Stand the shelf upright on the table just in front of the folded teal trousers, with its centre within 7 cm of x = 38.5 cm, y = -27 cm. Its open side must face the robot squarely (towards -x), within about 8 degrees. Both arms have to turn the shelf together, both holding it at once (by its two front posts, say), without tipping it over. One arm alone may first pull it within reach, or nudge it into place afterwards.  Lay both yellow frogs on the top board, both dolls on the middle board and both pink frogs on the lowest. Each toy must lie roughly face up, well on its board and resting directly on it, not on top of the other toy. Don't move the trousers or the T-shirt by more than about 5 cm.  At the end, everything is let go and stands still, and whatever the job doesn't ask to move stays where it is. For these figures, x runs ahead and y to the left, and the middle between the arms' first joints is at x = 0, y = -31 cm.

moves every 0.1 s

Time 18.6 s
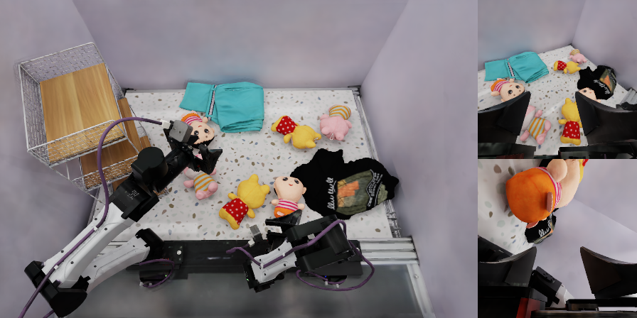C562 R548716312532531589475412540088 L476661352558511581581486444089

hold
R494503500498502506500 L498486503499499500500
R488506500495505511500 L496473507499498500500
R482508500493507516500 L494457509499497499500
R479509501491508519500 L491444510500496497500
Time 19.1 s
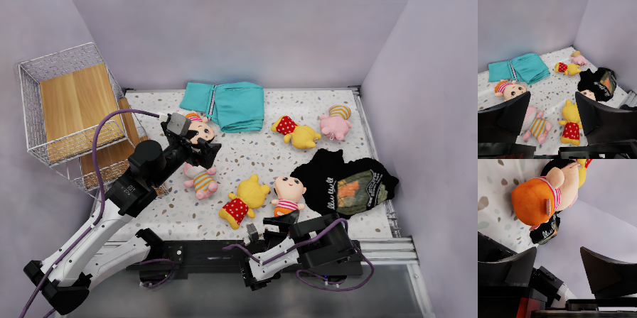C562 R545716311532536588482411543088 L475656354556512582582486445089

R482510501492507517500 L491453507499497498500
R479510502492506517500 L490459505497498498500
R477510502492506518500 L489459502496498498500
R477509502492505516500 L491462501496499498500
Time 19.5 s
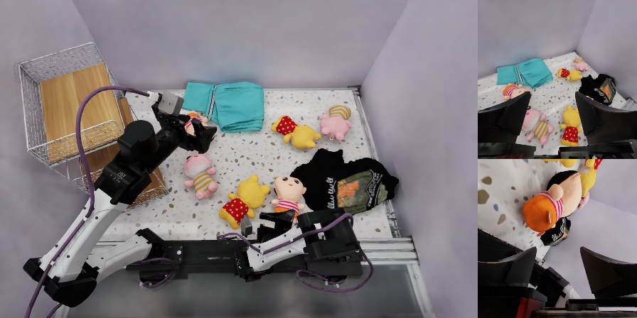C562 R539718311532548581502414550088 L472641358552512584585484449089

R472507504492506519500 L494474498497500498500
R467506505491507521500 L497489496
R460504508490508525500 L499498495
R456503510490508527500 L499495496
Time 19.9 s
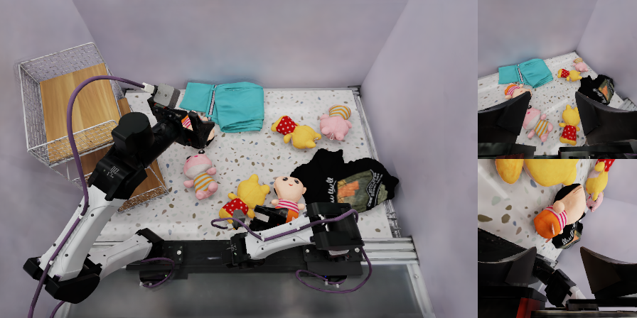C562 R531718312529561574522420556088 L471639358552515584585484450089

R453501512490508527500 L499492497
R451500514491508527500 L499491497
R448499518491507527500 L499490497
R447498520492507527500 L499491498
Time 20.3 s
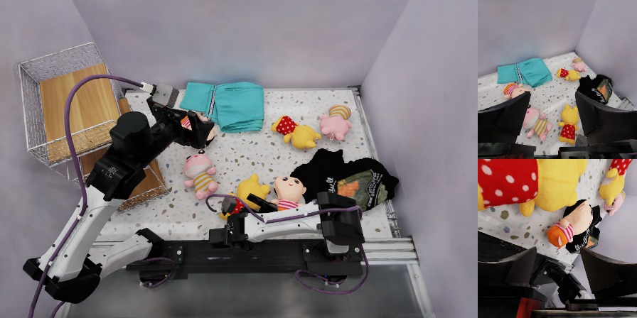C562 R520717316522573565545434560088 L471637358553514584585482450089

R457498516494504521500 L500495499
R455497518494504521500
R453498520494505521500
R455499520495504520500
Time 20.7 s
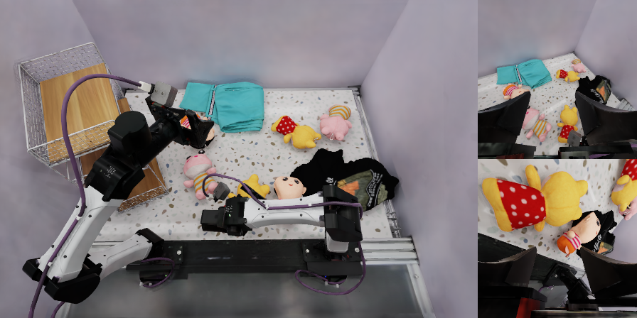C562 R511715319514580559558445560088 L471636358553514584584482450089

R453500525495505521500
R452504526495505520500
R453504526495504518500
R449503530495505520500
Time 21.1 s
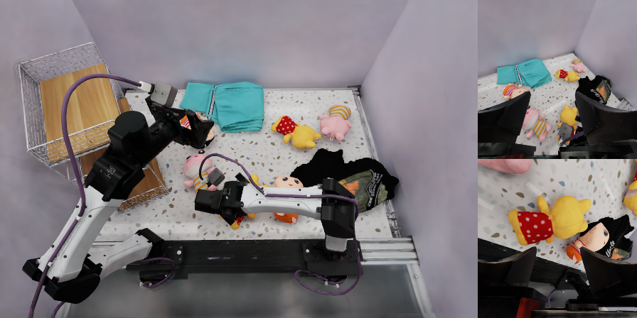C562 R501714326505585552571460558088 L471636358553514584584482450089

R448503531495505521500
R450502530496504521500
R449502533496505522500
R448502535497505522500
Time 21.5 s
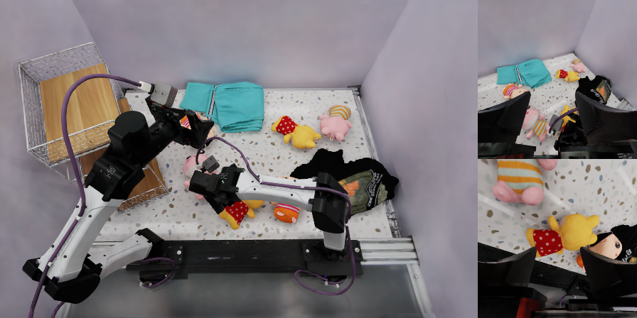C562 R491714333496589546580475554088 L471636358553514584584482450089

R450501535497504522500
R449502537498505523500
R450502537498505523500
R450500536499505523500
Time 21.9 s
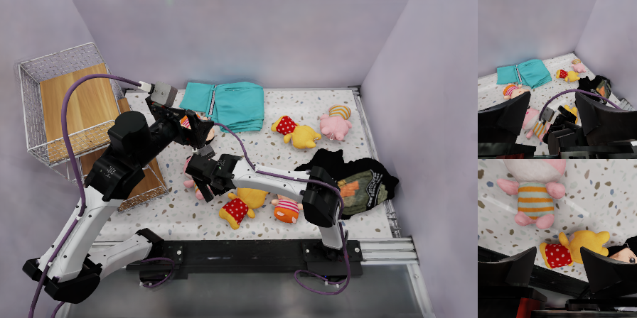C562 R481715341486590542586490550088 L471636358553514584584482450089

R458500529500503519500
R463503524501503517500
R466506521502502516500
R467508522502503515500
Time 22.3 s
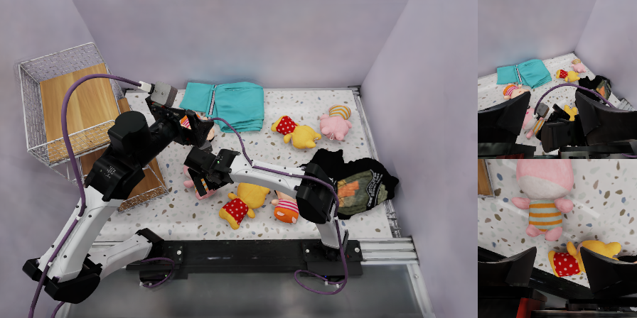C562 R476717344479589539588500548088 L471636358553514584584482450089

R469509522502503514500
R473509522502503512500
R475507521503502512500
R475506520503502512500
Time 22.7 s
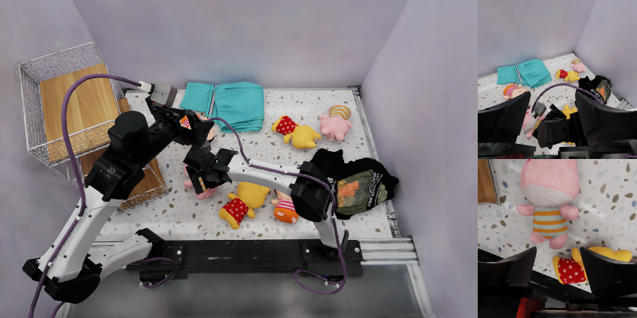C562 R472720346476589538589504546088 L471636358553514584584482450089

R476505520504502512500
R477507520503502511500
R480508518503502509500
R483508516503501508500
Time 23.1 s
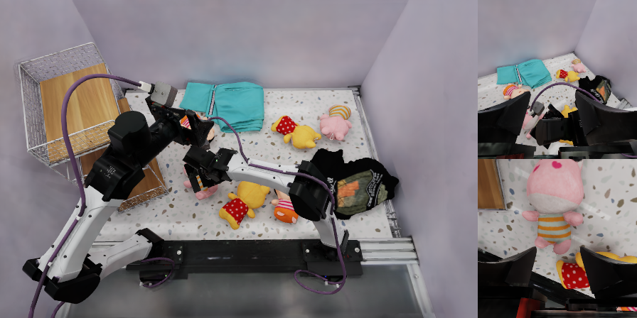C562 R470721347473588539589508545088 L471636358553514584584482450089

R485505515503501507500
R486503515504501507500
R487503514504501507500
R487503514504501507500
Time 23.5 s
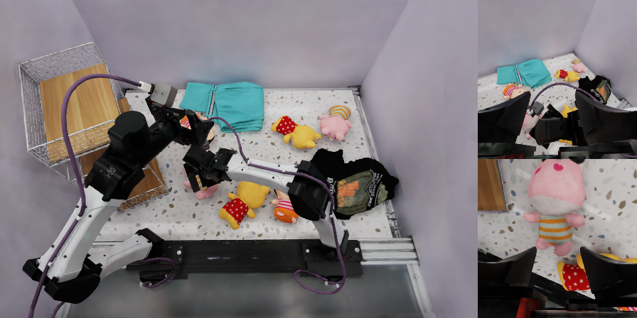C562 R469721348471587539589510545088 L471636358553514584584482450089

R488504513503501506500
R490504510502501504500
R491502506502500503500
R493499503502499503500
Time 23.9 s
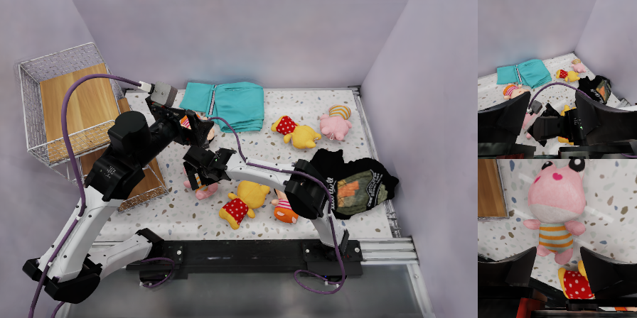C562 R467723351469586540589511543088 L471636358553514584584482450089

R495495502502499503500
R497495501
R500495499
R500495499
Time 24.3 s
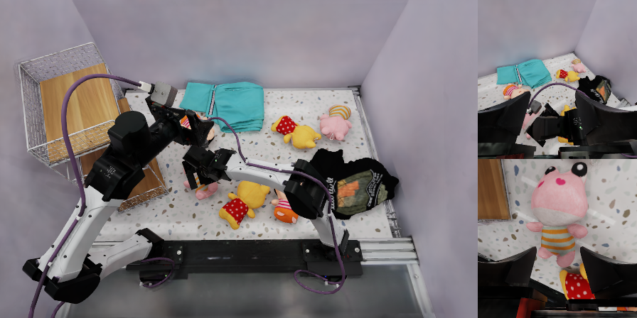C562 R466723351468585541589513544088 L471636358553514584584482450089

R501496499
R501496499
R501496499
R501496499
R501496500
R501496500
R501496500
R501496499
R501496499
R501497500
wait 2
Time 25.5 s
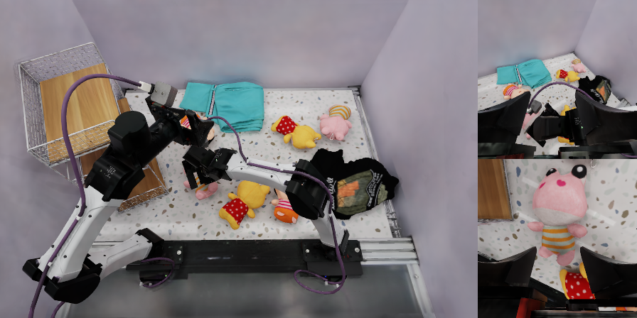C562 R466722351467585542589513544088 L471636358553514584584482450089

hold
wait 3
R497513499498503501500
R495525499496506502500
R495525499496506502500
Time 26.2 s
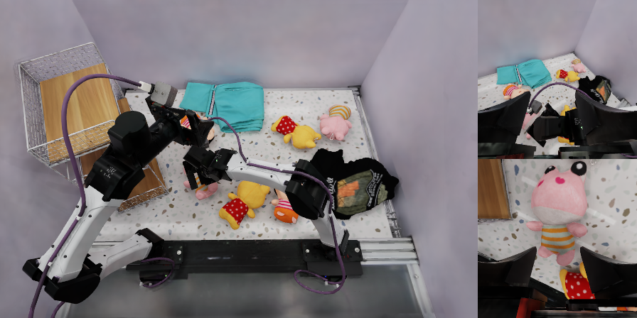C562 R466723351468585541589513543088 L471636358553514584584482450089

R493532500497505501500
R491535500498504501500
R491540500498503500500
R493540499498503499500
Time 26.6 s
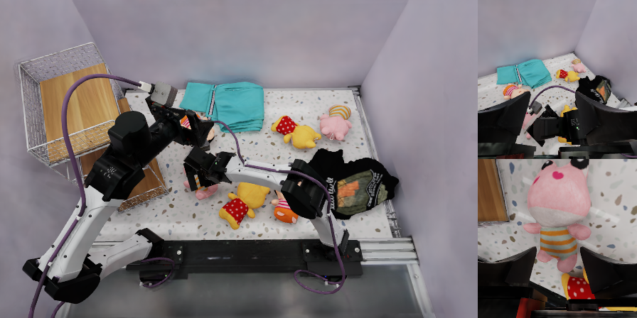C562 R466727351467585541590515541088 L471636358553514584584482450089

R493535499
R493530499
R493527498
R494525498
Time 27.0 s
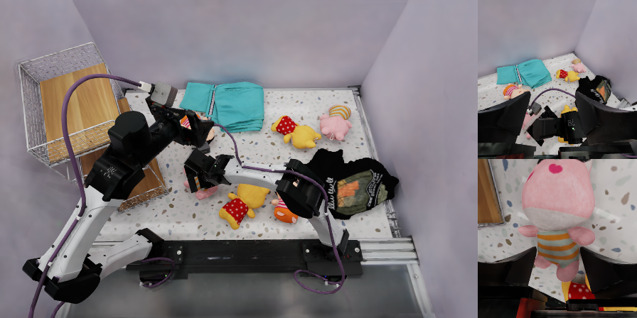C562 R465732351468585541591515540088 L471636358553514584584482450089

R494526497
R494527497
R495526497
R496526496
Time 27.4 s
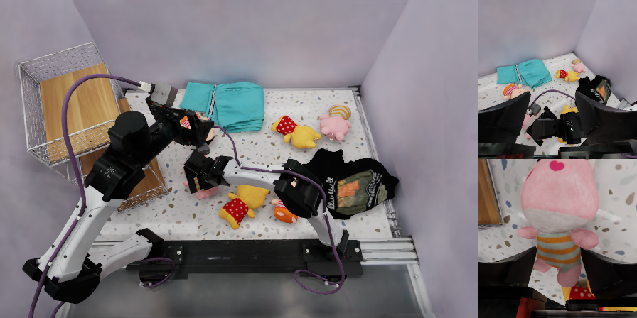C562 R464734351467585541590516540088 L471636358553514584584482450089

R497524496
R497522497499501499460
R497521497499501499460
R497520497499501499460
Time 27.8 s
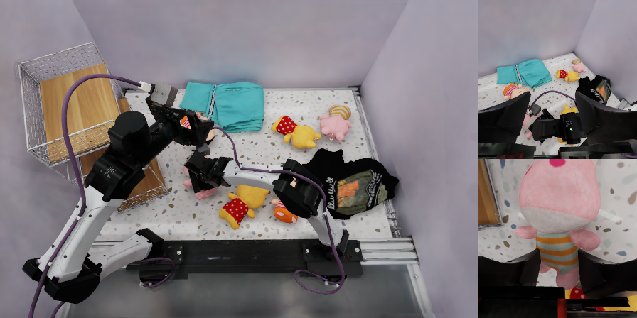C562 R464735351467585541590516540064 L471636358553514584584482450089

R497520497499501499460
R497520497499501499460
R498518497499501499460
R500516497
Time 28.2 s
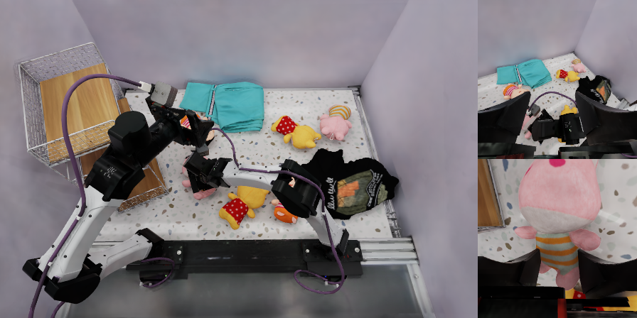C562 R463736351466584541590518539064 L471636358553514584584482450089

R503515496498501497490
R505516496498501496490
R505515496498501496490
R505515496498501496490
R505515496498500496490
R505515496498500496490
R505515495498500496490
R505502495498500496490
R505489495498500496490
R509469500499500495490
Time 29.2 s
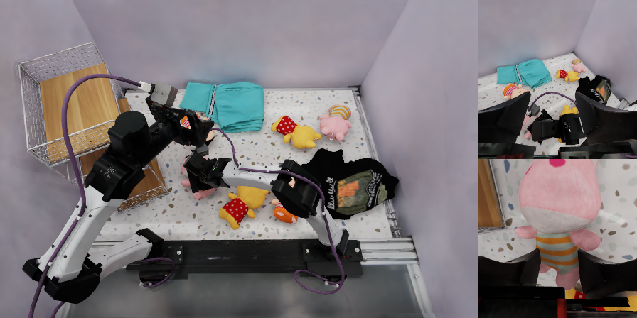C562 R462735351466584541590518539064 L471636358553514584584482450089

R512451503499499495490
R522438518501497496490
R530428532503495498490
R527438529503496500490
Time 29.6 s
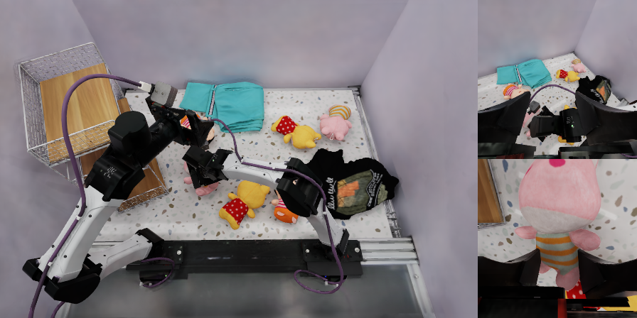C562 R466729352470587538591513540064 L471636358553514584584482450089

R529441532504496501490
R526447528504494502490
R527450527503492502490
R520454522503493503490
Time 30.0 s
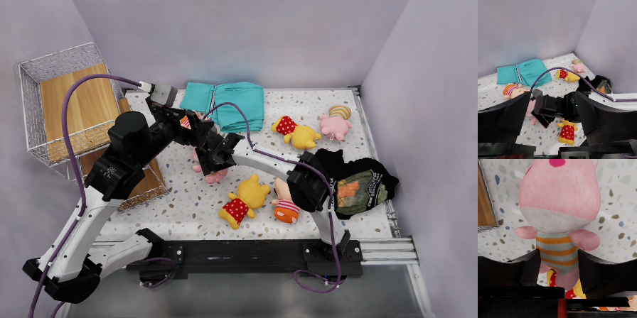C562 R475721362472589537590510542064 L471636358553514584584482450089

R523452527504493504490
R525451528505493504490
R529450532505492504490
R523453526505494505490
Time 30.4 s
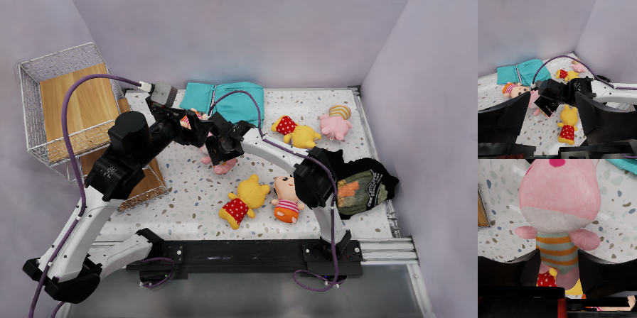C562 R483718371472589535589510545064 L471636358553514584584482450089

R526454528506494505490
R527456526505493505490
R530456528505492505490
R523457523505493506490
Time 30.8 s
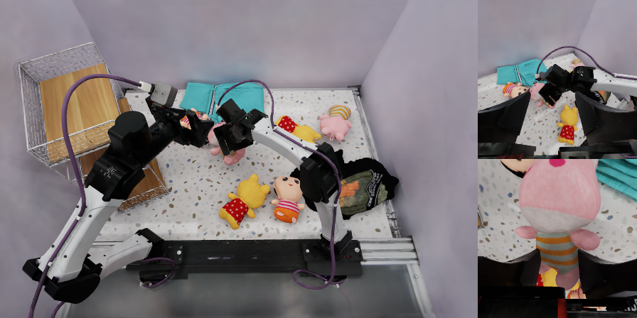C562 R492715379471589534587511548064 L471636358553514584584482450089

R526458526506494506490
R528460525506493505490
R531460527506493506490
R524460522506493506490
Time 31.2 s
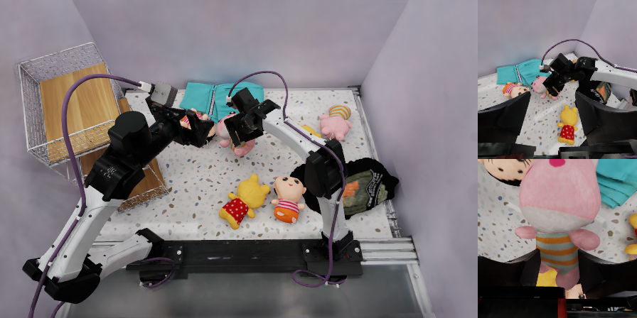C562 R499713385469589533586511550064 L471636358553514584584482450089

R527463524506494506490
R528465524506494505490
R531467526506493506490
R524470521506494505490
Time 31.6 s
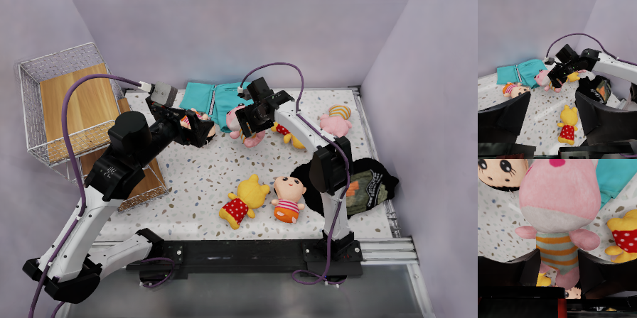C562 R510710394466588534585513551064 L471636358553514584584482450089

R527475522506495505490
R528478522505494504490
R531479525505494505490
R524480522505494504490
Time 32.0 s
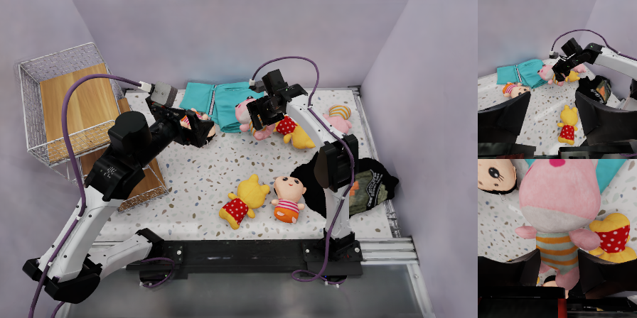C562 R518708399464587535584513553064 L471636358553514584584482450089

R528485523505495504490
R529489522504495503490
R531489524504495504490
R524487520505495504490
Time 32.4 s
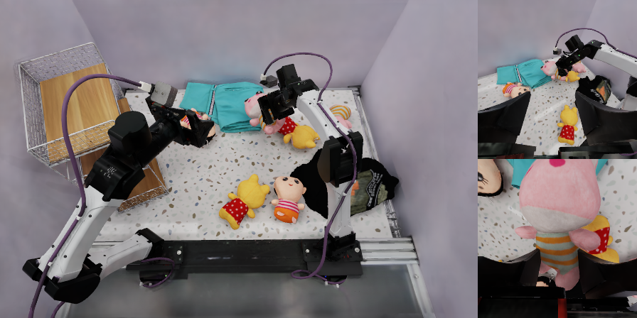C562 R529709408463586536583514553064 L471636358553514584584482450089

R528488521505496503490
R529488522506496503490
R532489526506496503490
R524489520506496503490
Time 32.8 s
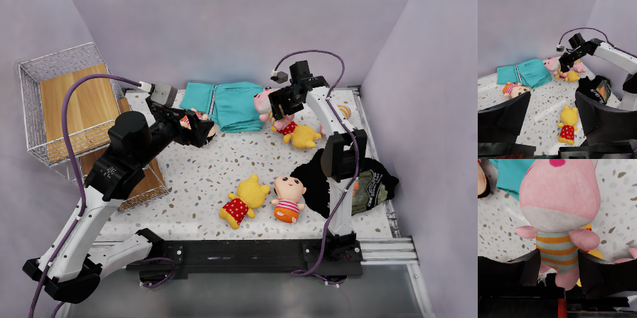C562 R539710414462585538584513553064 L471636358553514584584482450089

R529491521506497502490
R530491521507497501490
R532492526508497501490
R524491521507496502490
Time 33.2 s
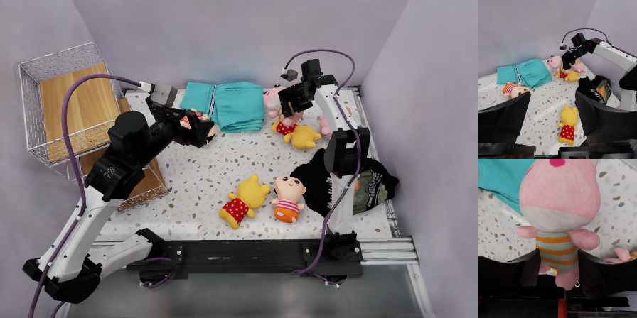C562 R548713420464584540584511553063 L471636358553514584584482450089

R528493523507497501490
R530494524508498500490
R533495528509498499490
R526493522508498500490
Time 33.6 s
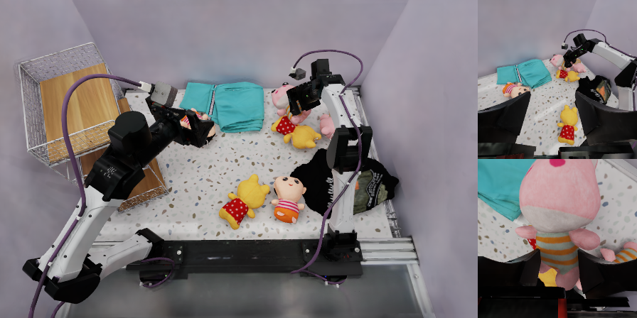C562 R556717425465584541585509552063 L471636358553514584584482450089

R527496524509498499490
R527499526510498498490
R529500530511499497490
R525507530511499496490
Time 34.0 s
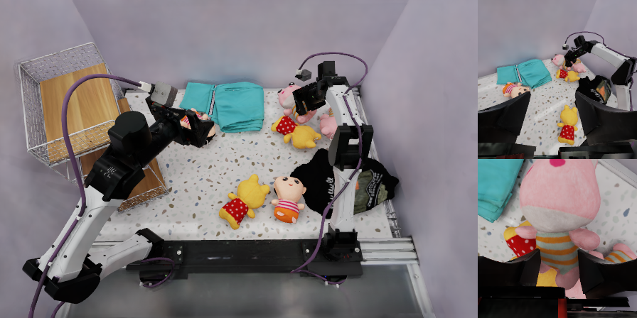C562 R565723430468584544585506552063 L471636358553514584584482450089

R523510526511499496490
R519508522510499496490
R513509517509499497490
R510510512507499498490
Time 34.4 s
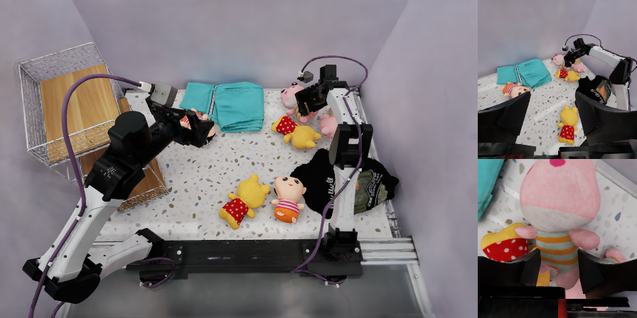C562 R568729434470582548586501552063 L471636358553514584584482450089

R508511509505499498490
R508507508505500499490
R508500510505500499490
R507499508505500499490
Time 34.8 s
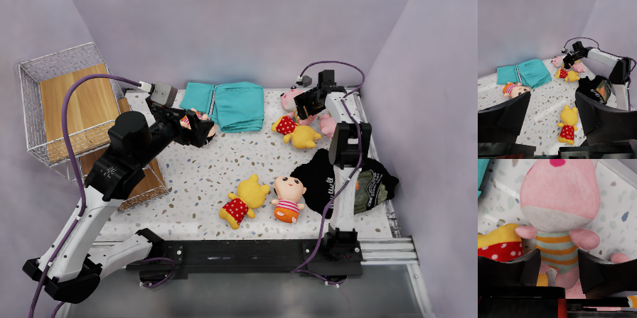C562 R568734435470582548585500552063 L471636358553514584584482450089

R507499508505500499490
R507501507504500499490
R507502505503500499490
R507502505503500499490
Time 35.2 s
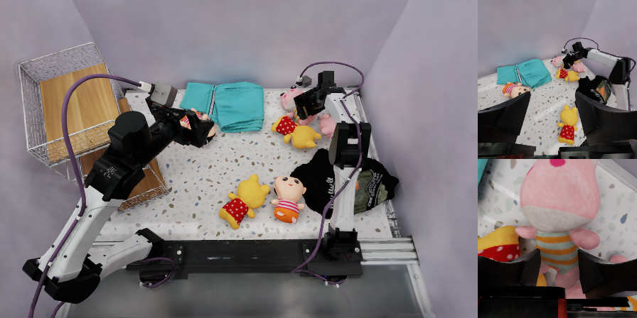C562 R568735436470581550585499552063 L471636358553514584584482450089

R507503504
R507503503
R507503502
R507503501
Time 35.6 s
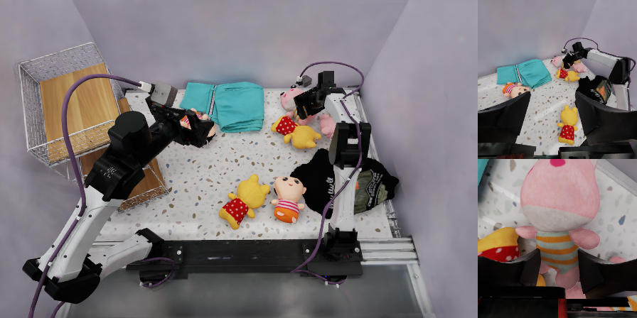C562 R569735436470581551585499552063 L471636358553514584584482450089

R507503500
R507503500
R507503500
R506503499
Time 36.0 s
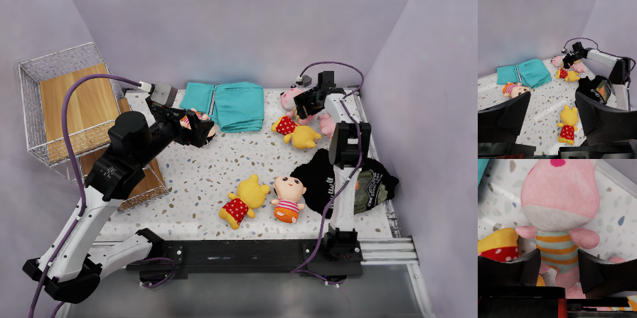C562 R569735437470580552585498552063 L471636358553514584584482450089

R507503499
R507503499
R506503499500500499526
R506503498500499499526
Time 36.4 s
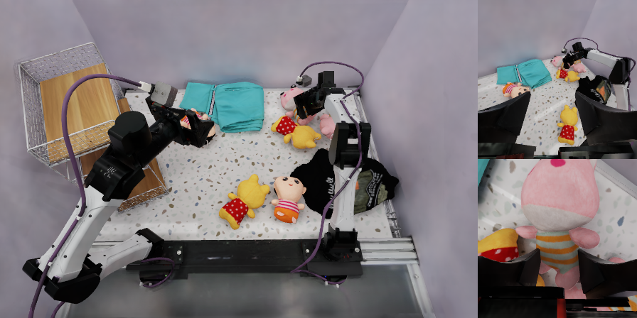C562 R569736437470580552585498552075 L471636358553514584584482450089

R506503498500499499524
R505499499
R503495502
R501495502
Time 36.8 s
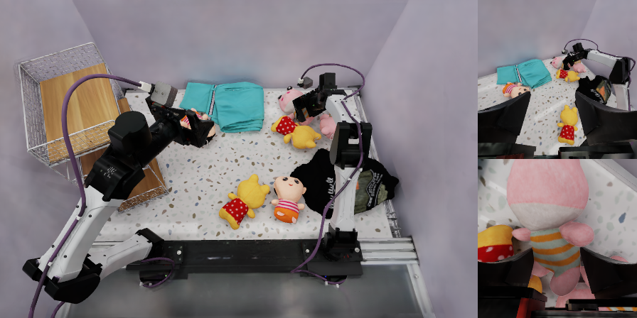C562 R570737436471581551585498552088 L471636358553514584584482450089

R499495502
R499482500
R500468499
R500447497
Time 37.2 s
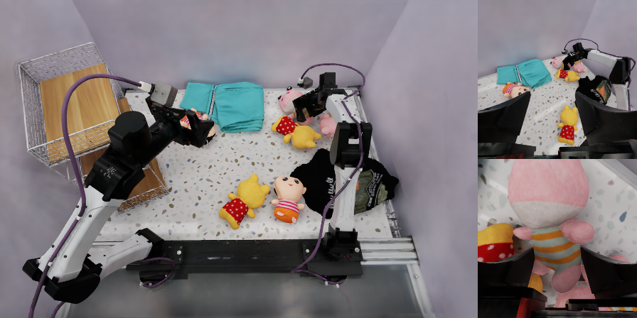C562 R570735435471582550585498553088 L471636358553514584584482450089

R501428497
R501438497
R500456494
R499476491
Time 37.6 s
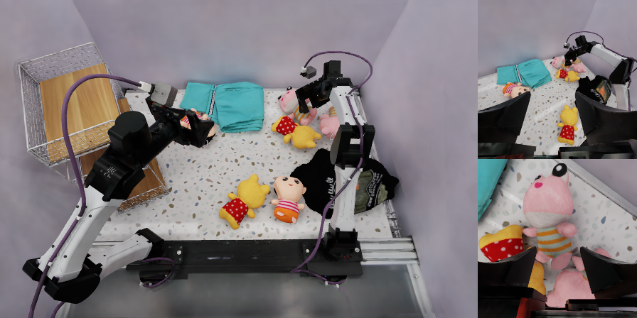C562 R571724437471581551585497553088 L471636358553514584584482450089

R499481492
R499479496
R499478498
R499477500503500501500
